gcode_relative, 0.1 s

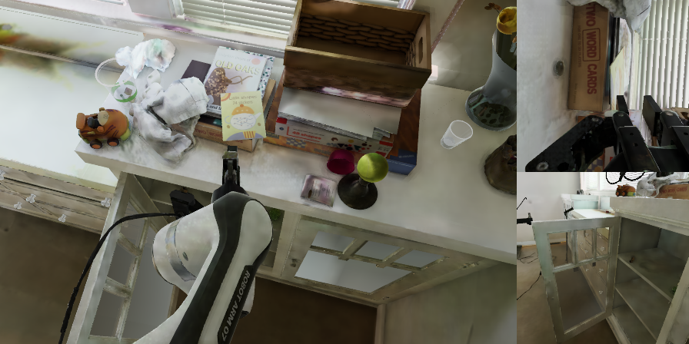R 699 -114 488, 97 4 -26, 26 -1 97, 22. Camera 332 -178 1112, 46 1 -89, 3 -100 0

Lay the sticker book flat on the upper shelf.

G91 G1 X11.9 Y1.1 Z-5.2 A0.1 B-0.3 C0.1 S22.1
